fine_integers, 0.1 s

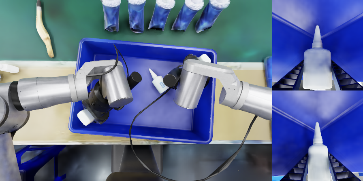R 454 -279 117, 35 -42 -84, 78 63 1, 45. L 233 192 115, -39 47 -79, -77 -63 0, 60. Camera 300 -1 700, 6 -1 -100, 0 -100 1
45417,-27908,11734,11234,23484,-3200,4515,23262,19189,11484,-24760,11760,8455,6028

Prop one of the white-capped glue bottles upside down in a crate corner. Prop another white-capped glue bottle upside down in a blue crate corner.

45459,-27966,11595,11186,23499,-3215,0,23191,19267,11574,-24735,11743,8485,1910
